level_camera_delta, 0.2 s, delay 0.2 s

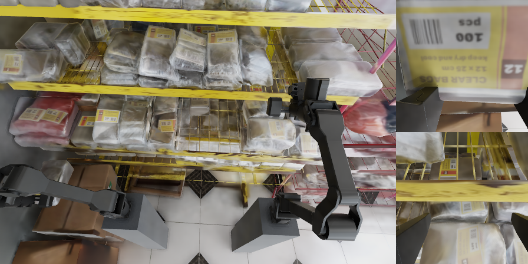R 329 573 506, 3 62 78, 100 1 -5, 86. L -701 941 264, 3 96 26, 100 -2 -2, 57. Camera 867, 0 83 56, 100 0 0

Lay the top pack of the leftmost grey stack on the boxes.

R500500500500500500500 L487519502500500501460
